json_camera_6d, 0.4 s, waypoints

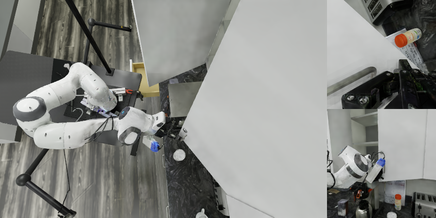R 86 159 927, 76 42 49, -49 -13 86, 0. Camera 1421, 0 -31 -95
{"arm": {"position": [0.086, 0.159, 0.927], "rotation": [-0.427, 0.898, -0.101, -0.486, -0.134, 0.863], "gripper": 0.000}}

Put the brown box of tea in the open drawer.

{"arm": {"position": [0.207, 0.102, 0.942], "rotation": [-0.762, 0.638, 0.116, -0.193, -0.395, 0.898], "gripper": 0.000}}
